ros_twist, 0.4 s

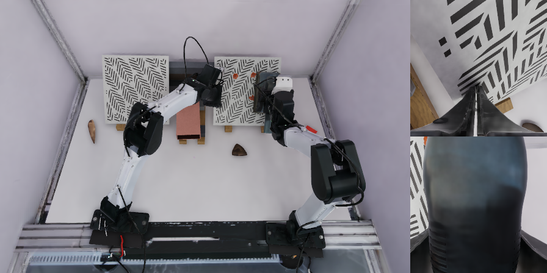R 484 -218 163, 97 3 -26, 4 -100 1, 66. L 499 -18 89, 53 -40 -75, -27 -92 30, 0. Camera -173 -6 928, 51 4 -86, 8 -100 0

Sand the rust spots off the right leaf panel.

right_twist: {linear: {x: 0.001, y: -0.003, z: 0.000}, angular: {x: 0.01, y: -0.01, z: -0.01}}
right_gripper: {position: 0.025}
left_twist: {linear: {x: 0.008, y: -0.001, z: 0.018}, angular: {x: -0.01, y: -0.05, z: 0.00}}
left_gripper: {position: 0.000}
